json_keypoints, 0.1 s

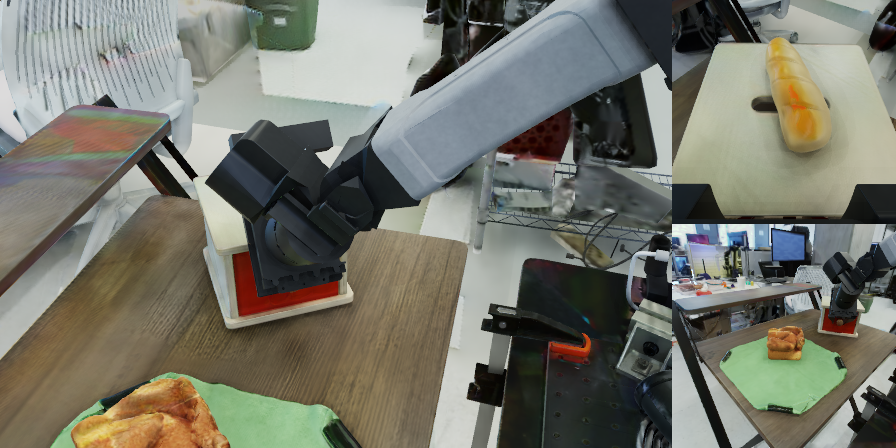R 502 -76 59, 48 -62 -61, -79 -61 0, 33. Camera 266 450 531, 27 -78 -57, -95 -33 0
{"arm": {"points": [444.1, -1.2, 132.5, 522.8, -60.0, 58.7, 481.2, -92.2, 58.9]}}

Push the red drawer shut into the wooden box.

{"arm": {"points": [420.0, 26.8, 149.2, 502.0, -29.2, 75.1, 453.3, -67.0, 75.4]}}
